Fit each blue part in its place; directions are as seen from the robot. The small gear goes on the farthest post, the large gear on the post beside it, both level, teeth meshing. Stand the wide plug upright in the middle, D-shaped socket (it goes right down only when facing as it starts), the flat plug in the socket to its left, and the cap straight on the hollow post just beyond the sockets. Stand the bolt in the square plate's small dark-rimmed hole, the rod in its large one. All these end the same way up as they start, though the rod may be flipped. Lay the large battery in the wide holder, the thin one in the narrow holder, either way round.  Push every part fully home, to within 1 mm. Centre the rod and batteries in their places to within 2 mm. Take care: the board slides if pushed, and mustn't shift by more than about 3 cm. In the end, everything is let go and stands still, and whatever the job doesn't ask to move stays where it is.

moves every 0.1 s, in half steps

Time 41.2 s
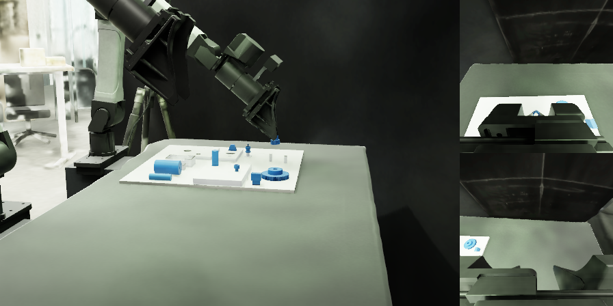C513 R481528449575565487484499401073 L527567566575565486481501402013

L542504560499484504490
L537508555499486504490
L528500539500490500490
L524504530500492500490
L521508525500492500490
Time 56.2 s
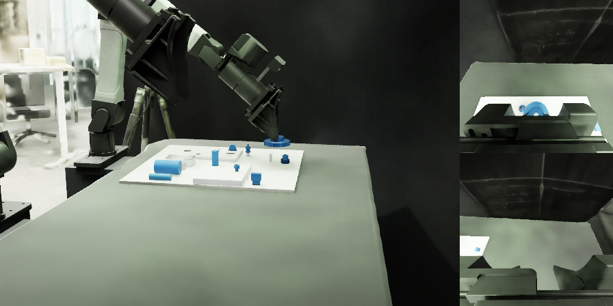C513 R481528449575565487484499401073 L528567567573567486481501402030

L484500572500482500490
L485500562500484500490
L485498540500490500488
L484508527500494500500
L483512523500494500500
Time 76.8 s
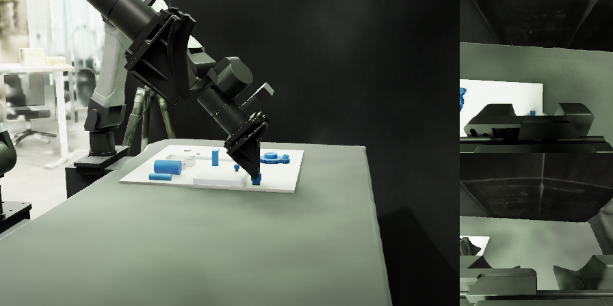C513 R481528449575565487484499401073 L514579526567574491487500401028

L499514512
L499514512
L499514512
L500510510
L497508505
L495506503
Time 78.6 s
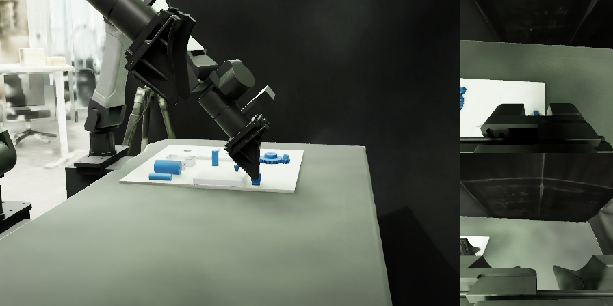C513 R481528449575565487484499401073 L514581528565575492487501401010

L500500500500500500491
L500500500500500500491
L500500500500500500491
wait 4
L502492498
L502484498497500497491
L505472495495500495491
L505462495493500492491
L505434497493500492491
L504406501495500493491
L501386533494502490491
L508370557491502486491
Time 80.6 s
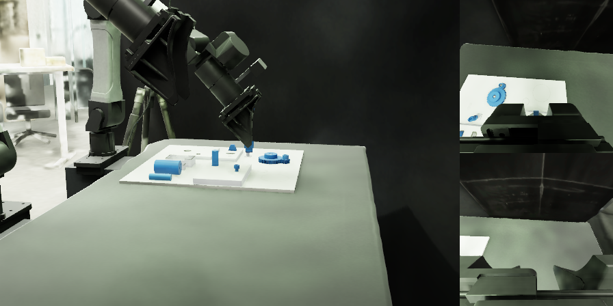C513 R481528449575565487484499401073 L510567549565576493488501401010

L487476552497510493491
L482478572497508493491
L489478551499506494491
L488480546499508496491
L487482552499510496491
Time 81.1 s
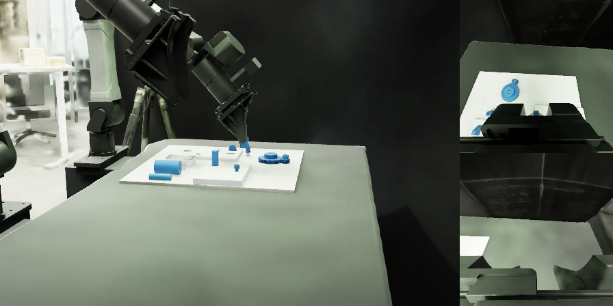C513 R481528449575565487484499401073 L507568562564576492487500401010

L482484572499508494491
L489482549499508494491
L488484545499510494491
L487488550499512494491
L482492572501510494491
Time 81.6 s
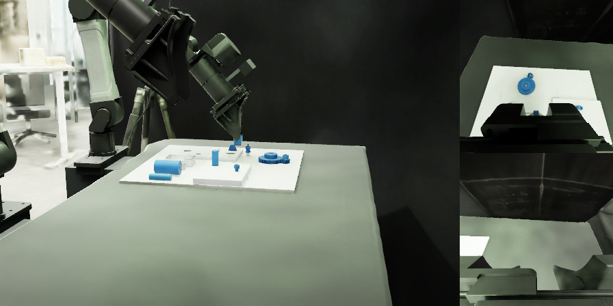C513 R481528449575565487484499401073 L504569575563577492487500401010

L490486547502510492491
L493484543502512492491
L492484545500512492491
L490486555502508492491
L492486537501510494491
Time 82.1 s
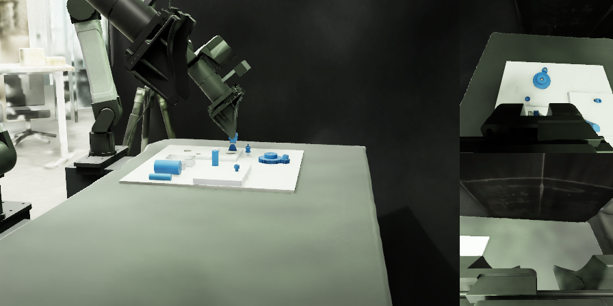C513 R481528449575565487484499401073 L501571590563577491486500401010

L495494522501510494491
L497500514501510494491
L496506511501508494491
L498504508501506496491
L500506502
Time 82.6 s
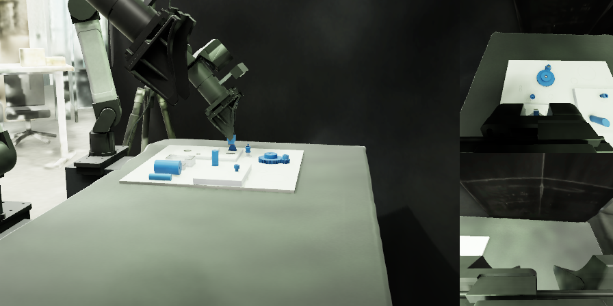C513 R481528449575565487484499401073 L500573593564576489483501401010

L502508498
L500514498
L498512498
L498510498
L500510500
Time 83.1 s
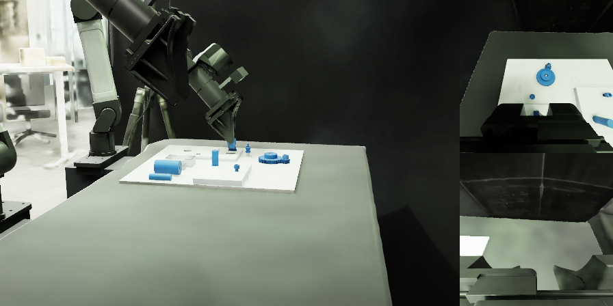C513 R481528449575565487484499401073 L500575593564576489482501402010

L500506500
hold
hold
L502496498
L502496498
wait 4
L496502499500500500491
L494508499499500504491
L492512498
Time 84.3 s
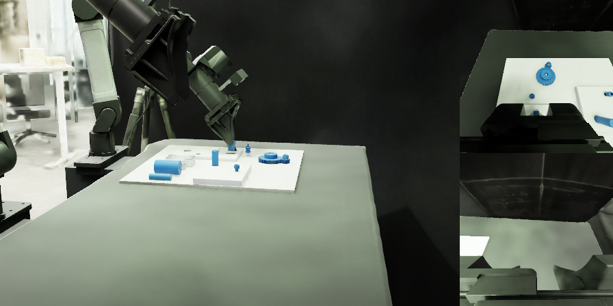C513 R481528449575565487484499401073 L500577593564576489482501402010

L492514498499500506491
L490520498498500508491
L490522498498500510491
L492516498498500508491
L494510499
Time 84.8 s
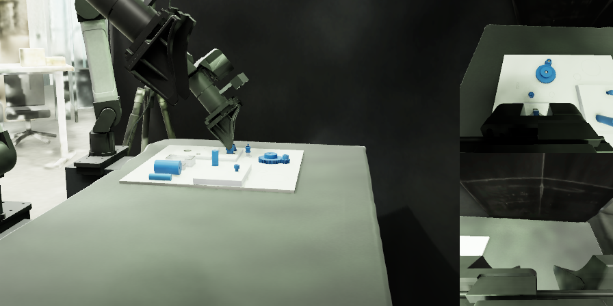C513 R481528449575565487484499401073 L499579593562577488482500402010

L496506499
L496506499
L494506499
L496506499
L488516499499500506491
L482526498498500510491
L480528498498500510491
L480528498498498510491
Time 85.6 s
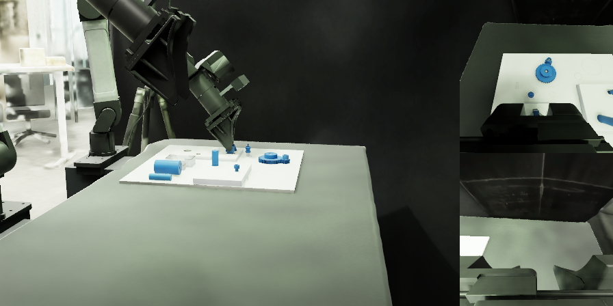C513 R481528449575565487484499401073 L499580593561578488481499402010

L480528498498498508491
L486522499499498504491
L490516500500498502491
L492512500
L492512500
L492512498
L498504500500498498491
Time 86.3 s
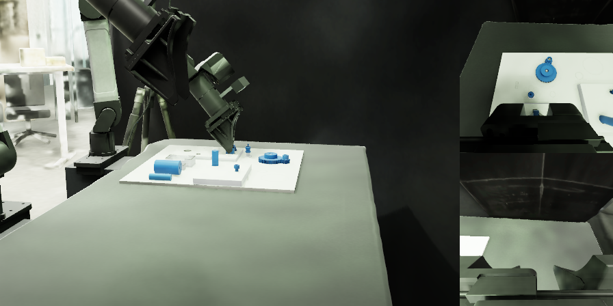C513 R481528449575565487484499401073 L500581593561578488481499402010

L502500500499500496491
hold
hold
hold
hold
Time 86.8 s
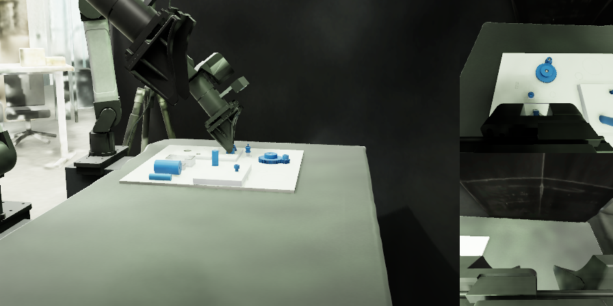C513 R481528449575565487484499401073 L500581593562577487481499402010

hold
hold
L502498500500498498519
L502496498500498498519
L504488501501498494517
L508480502502500492500
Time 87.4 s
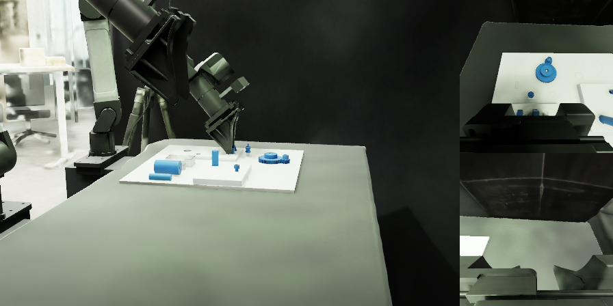C513 R481528449575565487484499401073 L499581593562577487481499402029

L512466503503500486500
L516452503504498482500
L518438502505498477500
L518432502505498475500
L513428497504500482500
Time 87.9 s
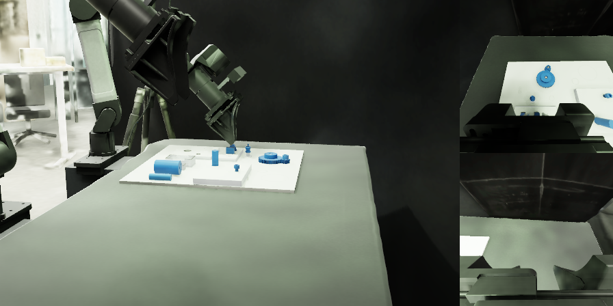C513 R481528449575565487484499401073 L501575593568572488481502402029

L508426491503500488500
L510436463502506492500
L526432438503510488500
L527438432503510488500
L521450431502508490500
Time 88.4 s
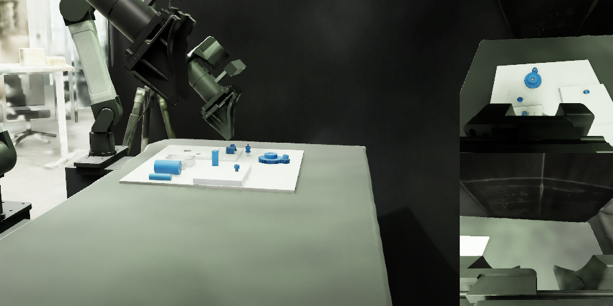C513 R481528449575565487484499401073 L499570585565574483474501404029

L520454429502506490500
L520456418500506492500
L521456414500506492500
L522458415500506492500
L520466416499506496500
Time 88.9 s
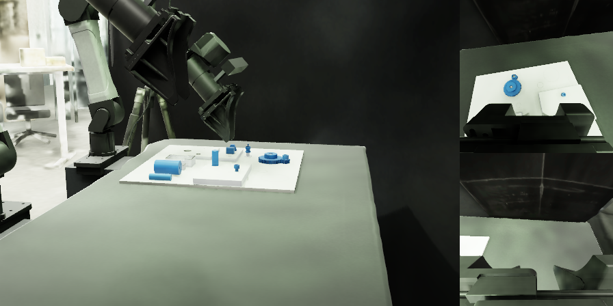C513 R481528449575565487484499401073 L499568566563574476463501407029

L516472416498506498500
L517476414498506498500
L516474417497506495500
L517474440497502493500
L518482453497498493500
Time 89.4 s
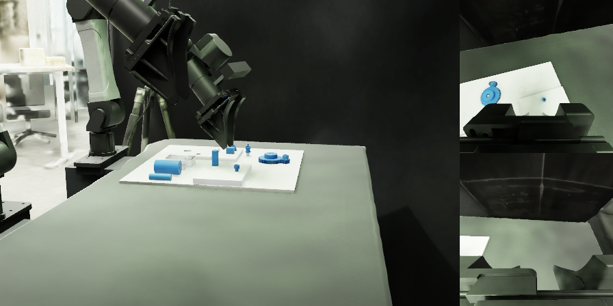C513 R481528449575565487484499401073 L498569553558576471455500411029

L521488458497498493500
L521492458498500491500
L521488460498500491500
L520484465496500491500
L520480474496498491500
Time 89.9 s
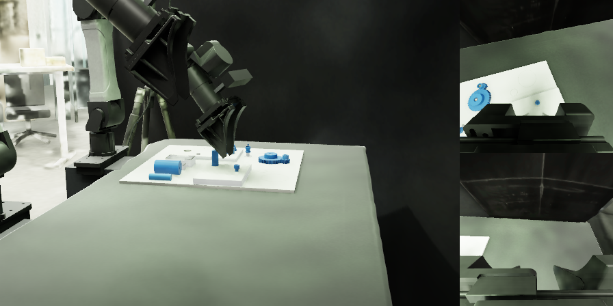C513 R481528449575565487484499401073 L498573547556577470454500411029

L521482480496498491500
L518486481498498491500
L516494483497498493500
L514496485497498493500
L511498488499498494500
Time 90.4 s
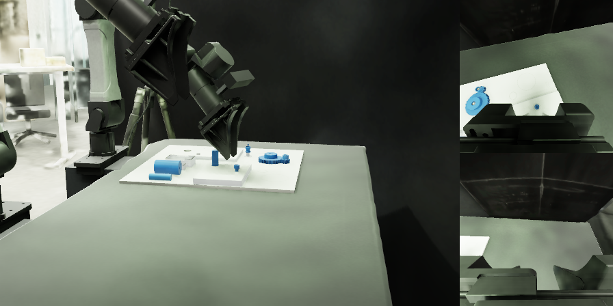C513 R481528449575565487484499401073 L500574546558576470454500411029

L504498491
L502498492
L500498492
L500498492
L500498492
L500498492
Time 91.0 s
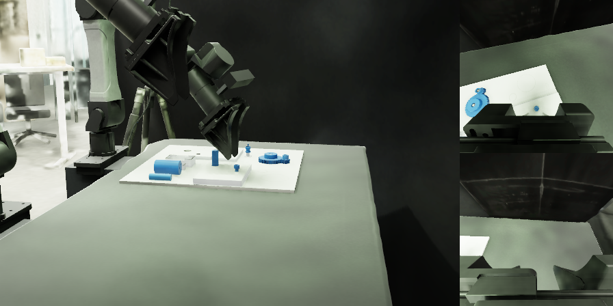C513 R481528449575565487484499401073 L501573545559575470454501411029

L499500496
hold
hold
hold
hold
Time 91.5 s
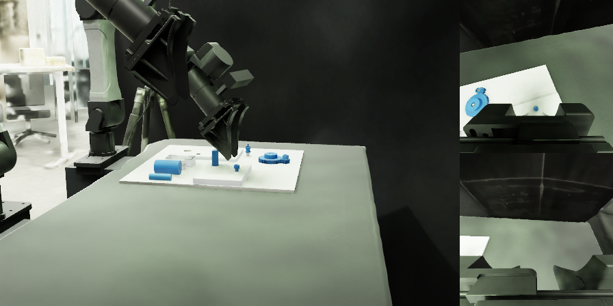C513 R481528449575565487484499401073 L501573545560575471455501411029

L511506494498500498500
L521512490497500495500
L523518491
L513514495
L506512499
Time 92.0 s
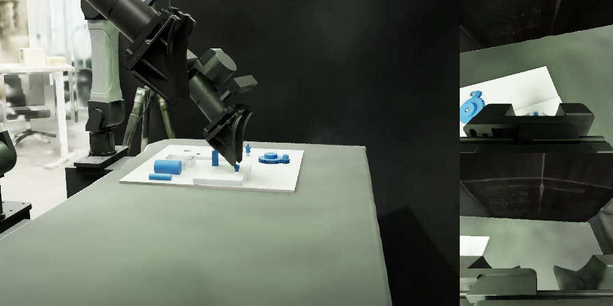C513 R481528449575565487484499401073 L504577543561573470455501411029

L504508499500500502500
L502510500
L500512502
L500512502501500504500
L498514502
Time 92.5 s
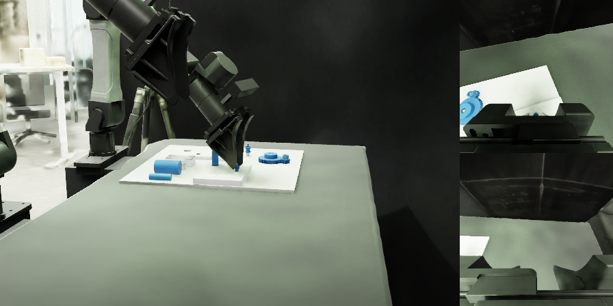C513 R481528449575565487484499401073 L504578543560574470455501411029

L500514502
L500506502
hold
hold
hold
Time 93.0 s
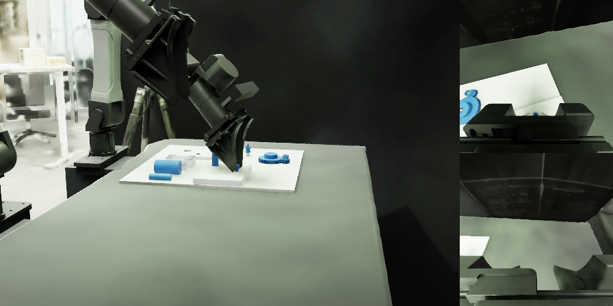C513 R481528449575565487484499401073 L503580543559575471455501411029

L502500502500500502471
L502500502500500502471
L502500500500500502487
L500500500500502502491
L500500500500500502491
L500500498500502502491
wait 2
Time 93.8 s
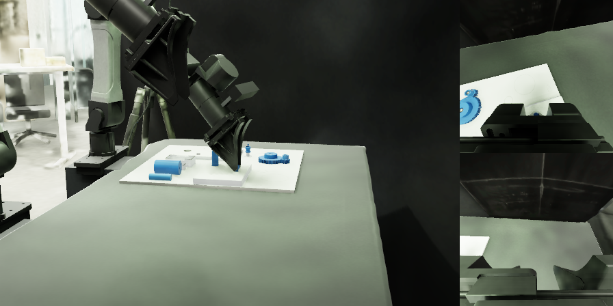C513 R481528449575565487484499401073 L503580543559575471455501411010

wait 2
L503490497498500498491
L505480497497500495491
L507470495496500491491
L510458494494500489491
L510448494493500486491
L512436492492500482491
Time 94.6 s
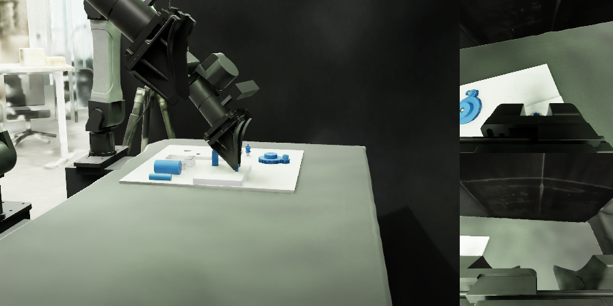C513 R481528449575565487484499401073 L503578543560575471455501411010

L514428493490502479491
L516424491489500477491
L516424491489500477491
L515426495491498477491
L508420510494494482491
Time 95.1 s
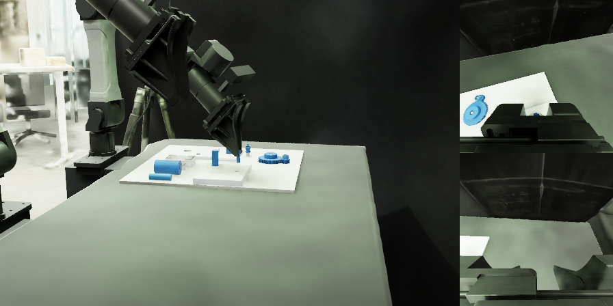C513 R481528449575565487484499401073 L504571543564570467454500411010

L499410522495490487491
L493410543496482489491
L495412560495476487491
L494424566495474487491
L490444574496470489491
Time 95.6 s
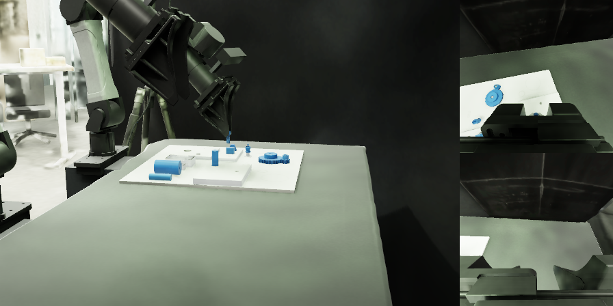C513 R481528449575565487484499401073 L498562550564571471460499408010

L481462580499468494491
L471476586501466496491
L478488565501474496491
L475496566503476497491
L470502573504474499491
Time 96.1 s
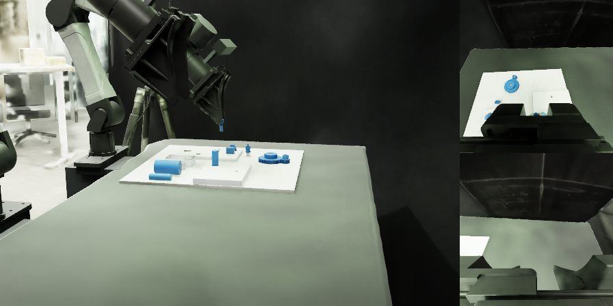C513 R481528449575565487484499401073 L494557563567571480474498403010

L458506589504470501491
L474500564503476497491
L474504562502476498491
L467512569504476501491
L457518585505472503491
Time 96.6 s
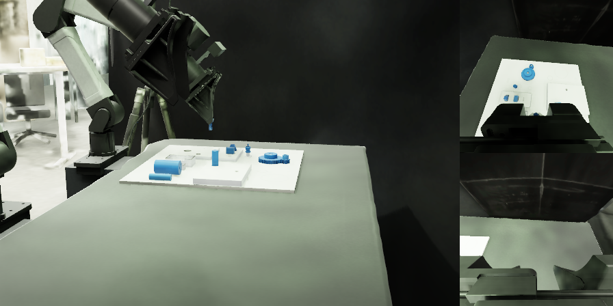C513 R481528449575565487484499401073 L487559578566575493492498400010

L470510561504480499491
L474522554504482499491
L473534551504484499491
L470540555504484501491
L481526541505490497491
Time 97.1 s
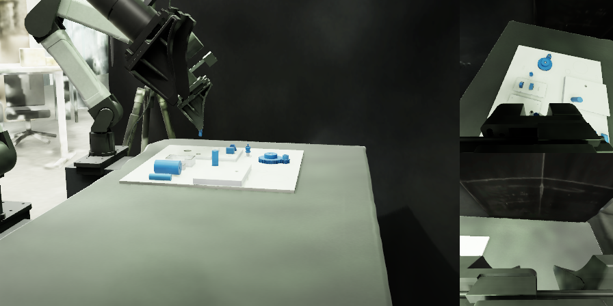C513 R481528449575565487484499401073 L481565588562578502505498400010

L493522523506496493491
L499526512506500493491
L498530510505498495491
L496526509505498495491
L496524509
